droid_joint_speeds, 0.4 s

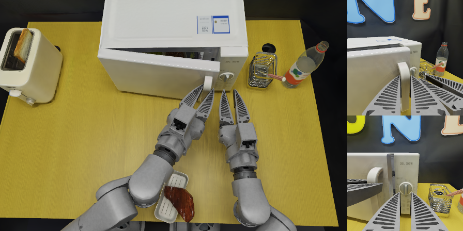R joints -75 -60 -29 -123 54 -1 -39, 484 -234 150, 98 5 -21, 6 -100 0, 25. L joints 51 12 45 -114 -34 43 30, 481 -158 182, 84 -46 -31, -48 -88 0, 23. Base. Camera 205 -85 797, 31 4 -95, 2 -100 -3

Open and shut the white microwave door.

[0.00, 0.00, 0.00, 0.00, 0.00, 0.00, 0.00, 0.78, 0.18, 0.62, -0.18, -0.53, -0.22, 0.02, -0.51, 1.00, 0.000, 0.000, 0.002]
